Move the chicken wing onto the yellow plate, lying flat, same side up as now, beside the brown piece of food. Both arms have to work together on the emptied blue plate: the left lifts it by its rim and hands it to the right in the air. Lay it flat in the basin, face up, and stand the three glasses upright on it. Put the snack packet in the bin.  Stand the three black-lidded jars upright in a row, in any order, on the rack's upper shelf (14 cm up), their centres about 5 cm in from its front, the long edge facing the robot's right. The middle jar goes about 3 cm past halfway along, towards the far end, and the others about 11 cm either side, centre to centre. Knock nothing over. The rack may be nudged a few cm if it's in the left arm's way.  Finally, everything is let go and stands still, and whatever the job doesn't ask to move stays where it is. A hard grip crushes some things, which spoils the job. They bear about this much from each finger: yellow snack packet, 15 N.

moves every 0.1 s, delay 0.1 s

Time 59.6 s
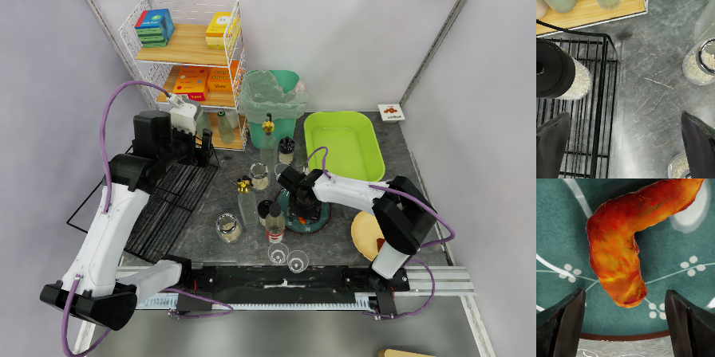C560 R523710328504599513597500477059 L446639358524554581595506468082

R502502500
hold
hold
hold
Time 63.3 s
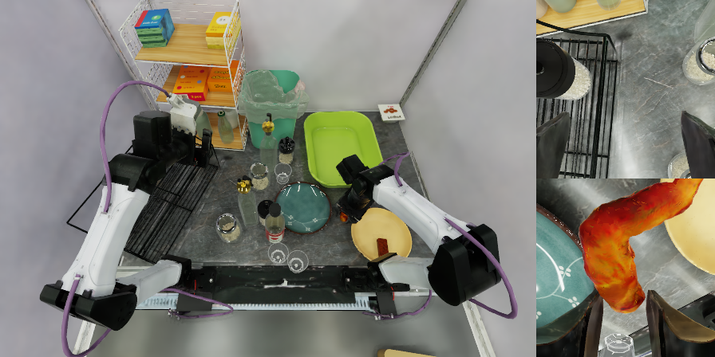C560 R558694324508599511567503426031 L446639358524554580595506468082

R540504487500520499490
R540507487500520499490
R531506489500515499490
R528509491501516499490
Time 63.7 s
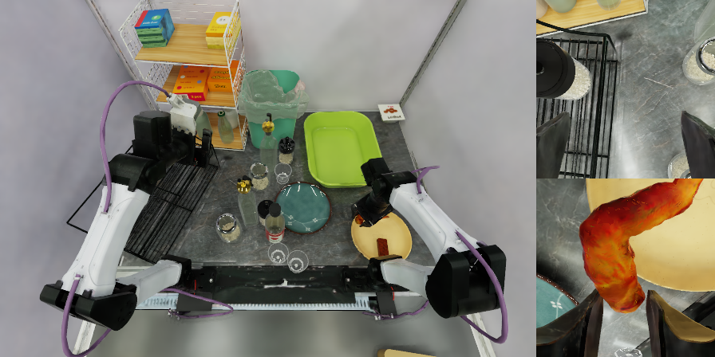C560 R573696321511599507544501410031 L446639358524554580595506468082

R525511495502516499490
R526518495502519499490
R524521498503520499490
R514515502504513498490
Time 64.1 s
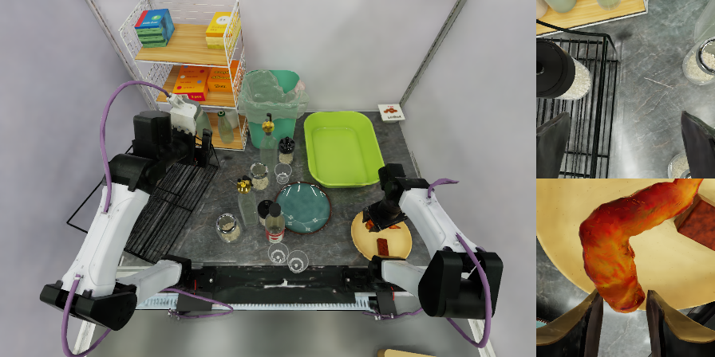C560 R580700319512599502530499405031 L446639358524554580595506468082

R508515505505509498490
R504516506504506498490
R504518504503506498490
R504514503503505498490
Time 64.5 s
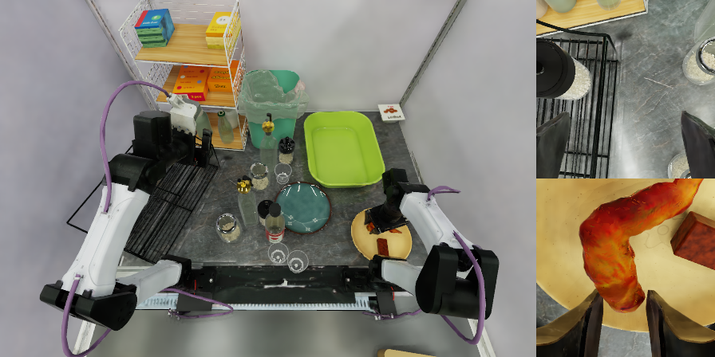C560 R581706318512599502523499403031 L446639358524554580595506468082

R504511504504505498490
R504509504504504498490
R504510503503503498490
R503509502502503498490
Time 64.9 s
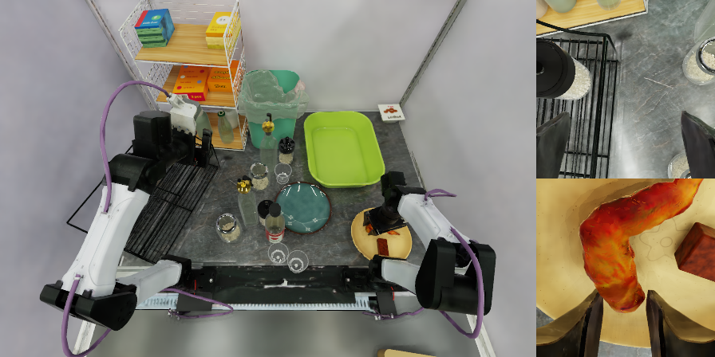C560 R582709319512599503522500402031 L446639358524554580595506468082

R503508499501503498490
R502507497500503498490
R502506495500503498490
R502505496500503498490
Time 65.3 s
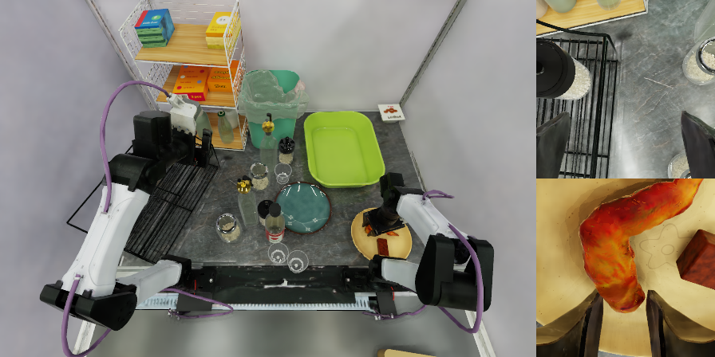C560 R582710319512599502521499402031 L446639358524554580595506468082

R503503497
R503502498501502498490
R503502498501502498490
R503502498501502498490
R503502498
R503502498
R503502498
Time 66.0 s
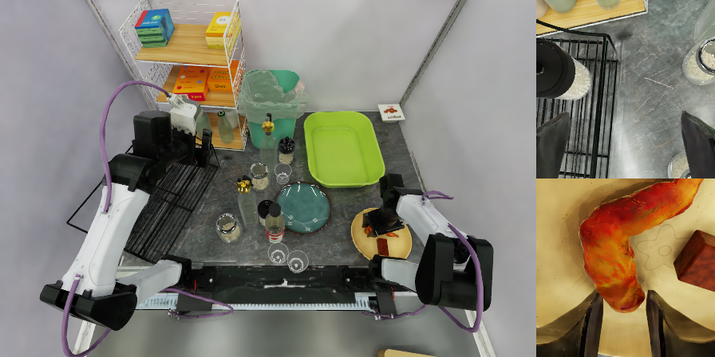C560 R582711318512599502521499402031 L446639358524554580595506468082

R502502498
R502502498
R502502498
R503500501500501498490 L511500503498502501460
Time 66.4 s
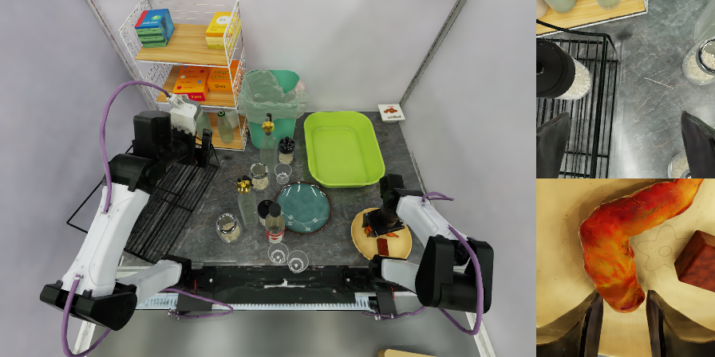C560 R582711318512599503520500402031 L446639358524554580595506468082

R503497504502501498490 L522500506496503502460
R503497504502501498515 L535499510494504504467
R503497504502500498515 L541496513494503505493
R503497504502500499514 L539493513494501506500
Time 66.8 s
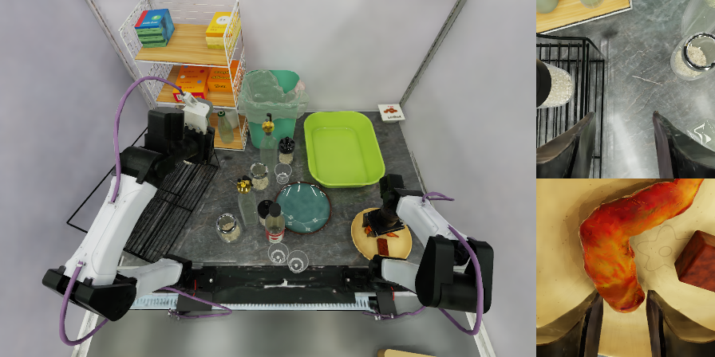C560 R582711318513599503519500402044 L456641360528560575592506461039

R501490503 L537494510495500508500
R500482502 L536496508495499509500
R499475502 L537499506495499511500
R500476504 L524500504496498509500
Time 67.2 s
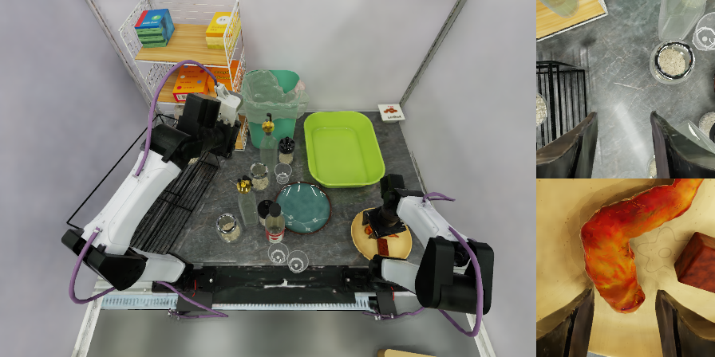C560 R582710318513599503519501402045 L469640363528566570589510456039

R500466505505499499505 L523504500497499510500
R501459503507499498505 L523507496497500510500
R501449503511499498500 L533507494498502511500
R501458503509499498500 L527505496499501509500
